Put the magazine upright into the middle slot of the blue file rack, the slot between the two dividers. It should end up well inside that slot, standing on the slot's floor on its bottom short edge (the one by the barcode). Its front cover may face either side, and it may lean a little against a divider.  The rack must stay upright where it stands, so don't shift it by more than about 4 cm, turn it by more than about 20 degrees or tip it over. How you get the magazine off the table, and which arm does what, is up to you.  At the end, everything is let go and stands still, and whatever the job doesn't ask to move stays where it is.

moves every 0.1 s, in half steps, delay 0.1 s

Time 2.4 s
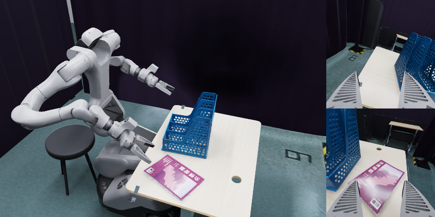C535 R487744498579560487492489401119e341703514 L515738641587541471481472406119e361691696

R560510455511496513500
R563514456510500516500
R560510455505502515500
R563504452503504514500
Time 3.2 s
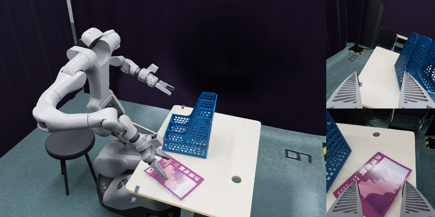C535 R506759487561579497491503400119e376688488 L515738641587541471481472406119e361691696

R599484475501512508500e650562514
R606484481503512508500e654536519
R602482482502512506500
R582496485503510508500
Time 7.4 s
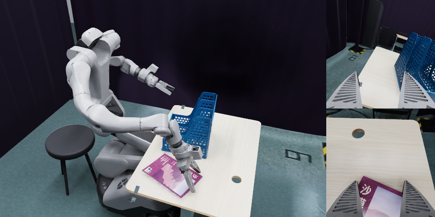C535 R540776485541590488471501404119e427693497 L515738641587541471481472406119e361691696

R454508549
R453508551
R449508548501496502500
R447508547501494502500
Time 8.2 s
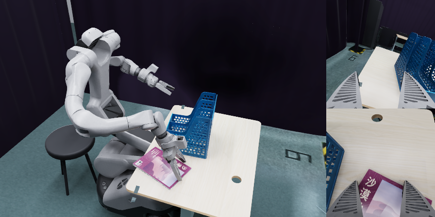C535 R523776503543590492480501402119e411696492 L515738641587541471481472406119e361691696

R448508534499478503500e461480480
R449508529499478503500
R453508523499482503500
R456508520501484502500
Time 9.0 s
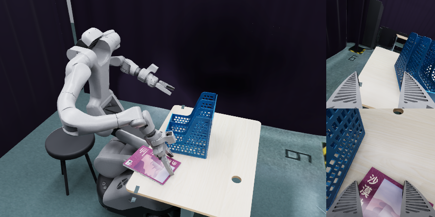C535 R511776511544590500500500400120e400691487 L515738641587541471481472406119e361691696

R501450502
R505426496
R506448494e509490497
R504478494
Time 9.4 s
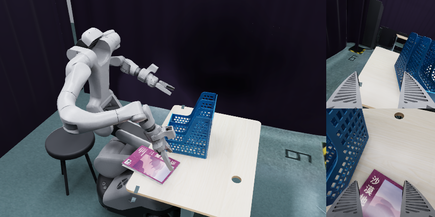C535 R510767512543590501502501400120e401688486 L515738641587541471481472406119e361691696

R496504499
R496504499
hold
hold
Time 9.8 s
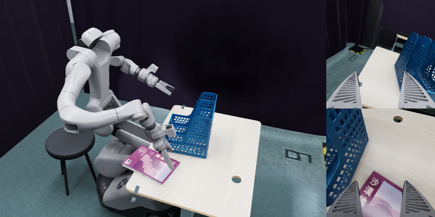C535 R510765512543590501502500400120e401688486 L515738641587541471481472406119e361691696

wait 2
R497498499494488494500
R494496502487474488500
R487500505486468486492
R484502504486466486492
R486500503486468486492
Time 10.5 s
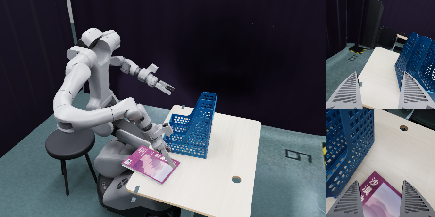C535 R510764512551586502519491402113e394686485 L515738641587541471481472406119e361691696

R484500504486468486500
R486500503486468484494
R482502504486468486500
R483502506486468486494
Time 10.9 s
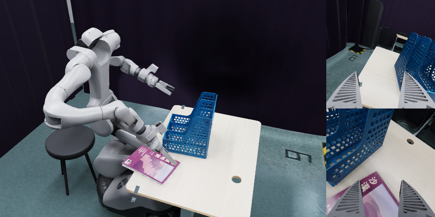C535 R510761512561579505539476411105e383680484 L515738641587541471481472406119e361691696

R465530515488468491495
R452546520487464494493e425522527
R449544518484462491500e421516529
R442546521484462491494e415530535
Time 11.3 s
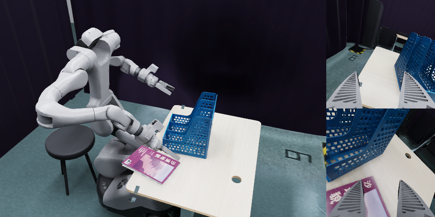C535 R512757511568572509550463422096e373682486 L515738641587541471481472406119e361691696

R436546523482464492500e409544543
R427546522480470492494e406552551
R427548522485482495500
R441528526487490492495
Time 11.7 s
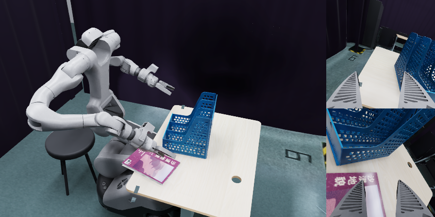C535 R505759512573567513560447440088e359688493 L515738641587541471481472406119e361691696

R447514524486494490500
R445510524486498490494e425520553
R442510523484502491500e426512554
R439506520483508489495
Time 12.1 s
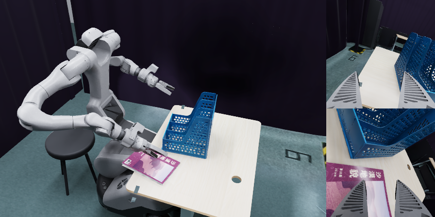C535 R496761515578563507557435449081e345691502 L515738641587541471481472406119e361691696

R433506522483512489500
R426510525483516489494
R423506523481520490500
R423504522481524490495
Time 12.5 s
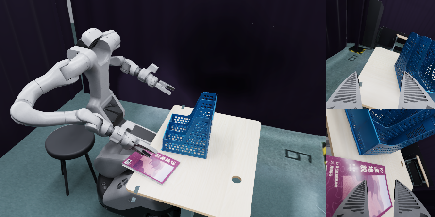C535 R484761518583555491545423454074e332690511 L515738641587541471481472406119e361691696

R426498518481526488500
R457494509487518492500
R465486504486518490500
R450486509482524485500
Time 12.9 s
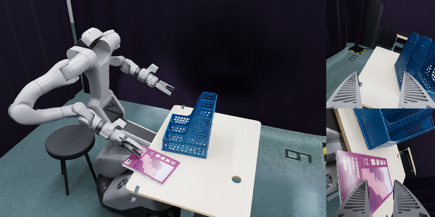C535 R469762522583548472534416457070e327690518 L515738641587541471481472406119e361691696

R467486501487518488500
R469486496485520488493
R444492510483524487493
R461496504488520490500e473520591
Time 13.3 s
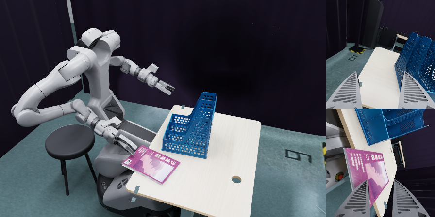C535 R459761524582537456521410463064e323696529 L515738641587541471481472406119e361691696

R459508504484516491500e475510596
R442520515480516490500
R442540521478510491500
R459544517478502491500
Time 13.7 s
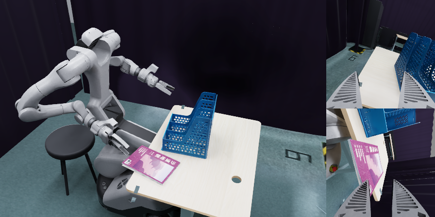C535 R450761525578523442510404474063e319699548 L515738641587541471481472406119e361691696

R472544510481500494500e503510567
R481536507485498495500e505508562
R484530510489498498500
R489526510490498497500
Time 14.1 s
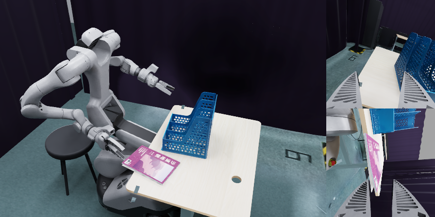C535 R444769526579512440506401487063e319701560 L515738641587541471481472406119e361691696

R496518506490496497500
R499516503493498498500e507504536
R498512501495498498500e505500543
R495516508
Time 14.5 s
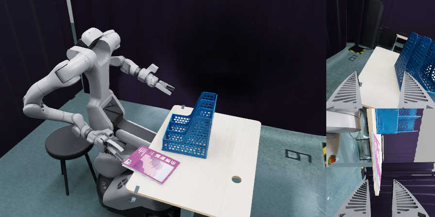C535 R443771526580506440504400495063e321703564 L515738641587541471481472406119e361691696

R494514506497498499500
R498508505
R499510503496498499500e510502533
R501508502e508498540
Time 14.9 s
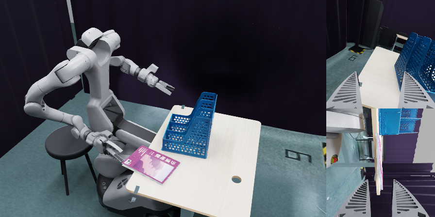C535 R442773527581504441503400497063e322703568 L515738641587541471481472406119e361691696

R496510508
R499506504
R501502504
R501502504
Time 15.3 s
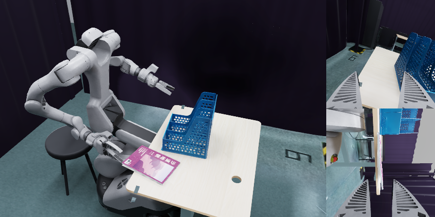C535 R441774527581504441503400498063e323703572 L515738641587541471481472406119e361691696

R501502504
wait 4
R517502489500500500491
R534502477499500498491
R542494470499500498490
R537494474e515516507
R530492478e514512514
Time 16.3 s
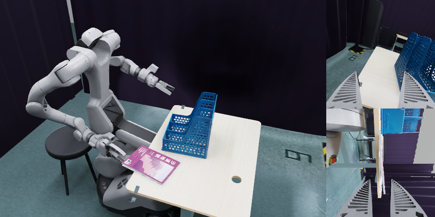C535 R447775523581505442504400497049e324705571 L515738641587541471481472406119e361691696

R517498489
R516496490
R517496489
R517494488
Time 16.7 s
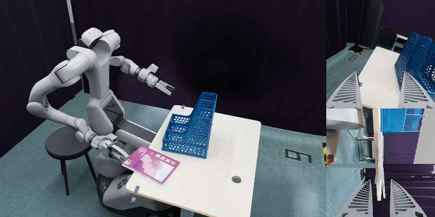C535 R450776521581505441504400497048e326707573 L515738641587541471481472406119e361691696

R515494488
R514494491e509506514
R510494492e509504518
R505500496499502498495
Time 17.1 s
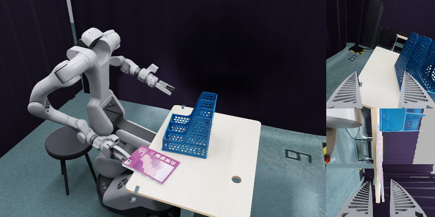C535 R453775519581504442503400498048e327708573 L515738641587541471481472406119e361691696

R505500496500500500495
R510496492
R509494495499500498460
R505494496499500498460
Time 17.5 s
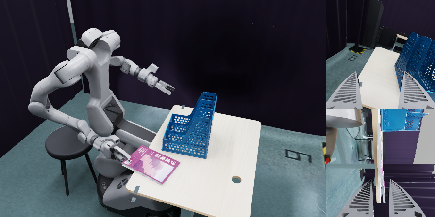C535 R453776519581505441504400497033e328708574 L515738641587541471481472406119e361691696

R504496499499500498477
R504496499499500498494
R503496497499500498494
R503496497499500498494
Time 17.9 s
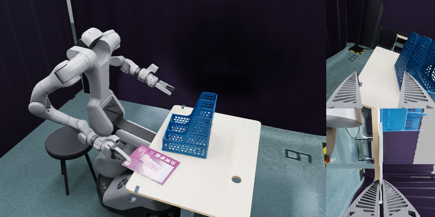C535 R454776519581504442503400497006e328708574 L515738641587541471481472406119e361691696

R501496497
hold
hold
hold
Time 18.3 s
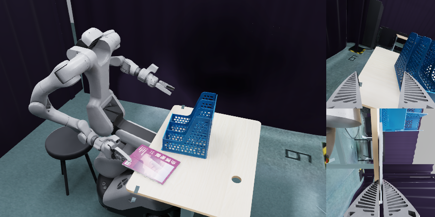C535 R454775519581504442503400498006e327708573 L515738641587541471481472406119e361691696

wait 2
R490500472500486500494
R482500445500470500494
R485498465499476503494
R486500473501474502494
R481502454501466502494
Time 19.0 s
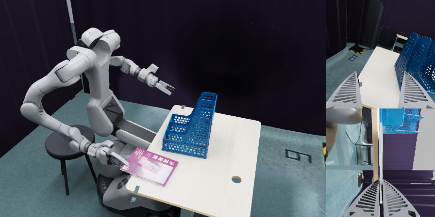C535 R452775510588503453503400498006e323705560 L515738641587541471481472406119e361691696

R483504466499474503494
R483506472501474502494e497484446
R479504452503468501494e506486430
R481508464501476502494
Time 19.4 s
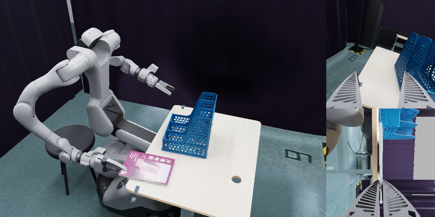C535 R449774500596503472503400499006e321701544 L515738641587541471481472406119e361691696

R482510468501474502494
R480504450501468502494
R488500455499478503494e526508454
R490502465498480501494e528520473
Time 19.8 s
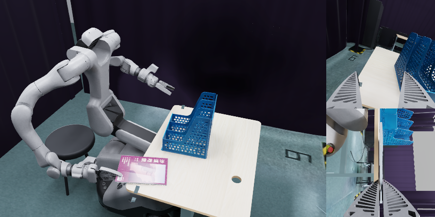C535 R445774491599503490503400500006e326701531 L515738641587541471481472406119e361691696

R483508466501476502494
R489502459500480500494
R492504473502488499494e561586544
R495510493506498500528
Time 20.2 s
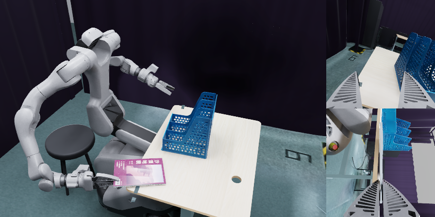C535 R443774484600505505504400503006e334709530 L515738641587541471481472406119e361691696

R503506501506500498528
R501506504502500499521e495496498
R499504503e492490495
R496506501
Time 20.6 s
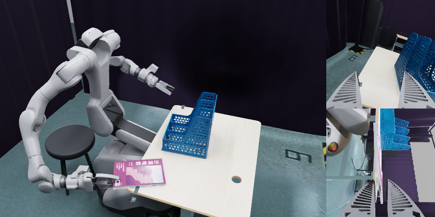C535 R443774484600504506504400500032e338716534 L515738641587541471481472406119e361691696

R496506501
R499506504
R502504529499514498507e464490553
R504502558500528500507e442482617
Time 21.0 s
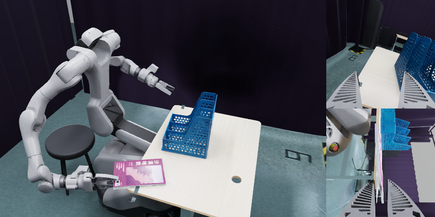C535 R443774484600503504503400500034e337716537 L515738641587541471481472406119e361691696

R494508553501522502500
R492502548502526499507
R500502558500534500506
R498502547502526499500
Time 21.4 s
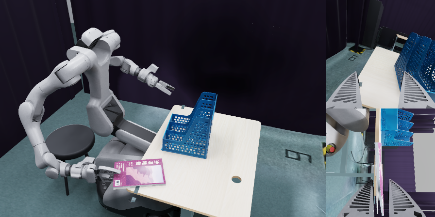C535 R444775495599503486503400500043e330713556 L515738641587541471481472406119e361691696

R505502543501526502500
R519504553499532503500
R512502540500524500500
R520500527500524500500
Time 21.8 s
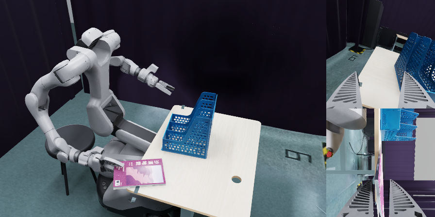C535 R447775505595503468503400499044e332710579 L515738641587541471481472406119e361691696

R533504533499526503500
R533502533500526500500e529486564
R526500518500520500500e519490536
R521502511498516501500
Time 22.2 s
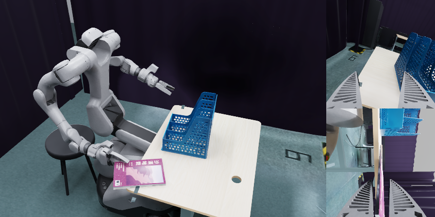C535 R453776512588504453503400498044e338708592 L515738641587541471481472406119e361691696

R521500511498514501500
R519500510500510500500e505500507
R513502508501508502500e493500492
R507502502
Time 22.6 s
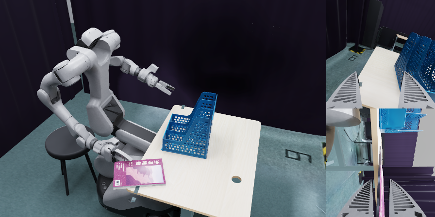C535 R456776515584504446503400497044e340707596 L515738641587541471481472406119e361691696

R508500499498504501500
R509498501498504501500
R511500507500504500500e497506491
R511500507500504500500e493506486
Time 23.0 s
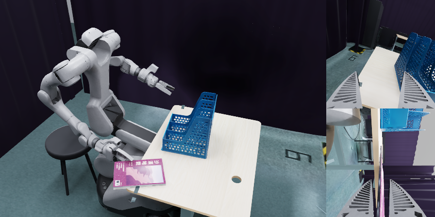C535 R458776516582504443503400497044e340707596 L515738641587541471481472406119e361691696

R509502501498504501500
R506502500
R504500499500502500460
R502500499498502501460e497504491
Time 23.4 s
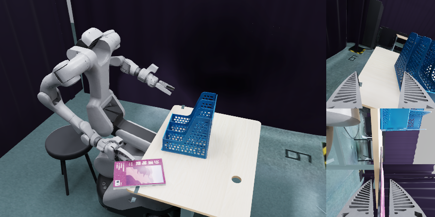C535 R459776517581504441503400497034e340708595 L515738641587541471481472406119e361691696

R503500501498500501475e495504491
R501500497498500501493
R501500497500500500493
R502498499500500500493
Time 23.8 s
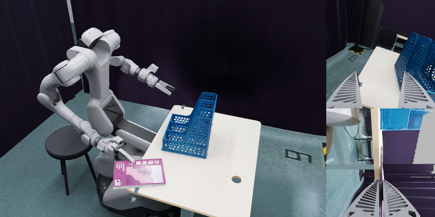C535 R459776517581504441503400498007e339708594 L515738641587541471481472406119e361691696

hold
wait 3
R497500497500484500493
R494500494500468500493
R487500492500462500493
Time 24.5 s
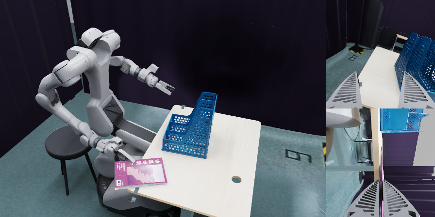C535 R459776516585504447503400498007e336708589 L515738641587541471481472406119e361691696

R489500500500460500493
R487498500500460500493
R486500497500460500493
R486500497500460500493
